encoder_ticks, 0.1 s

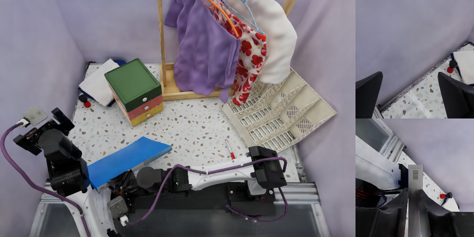R joints 94 99 72 14 -1 -49, -21 235 251, -10 97 -23, 65 23 72, 18. L joints 23 23 53 -31 -28 0, 143 451 359, 63 77 -4, 77 -63 -1, 87. Camera -167 11 968, 49 0 -87, 0 -100 0
3120,3175,2866,2207,2037,1495,18,2308,2313,2645,1691,1734,2046,87

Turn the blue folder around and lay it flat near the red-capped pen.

3127,3106,2884,2134,2236,1532,0,2308,2313,2645,1691,1734,2046,87
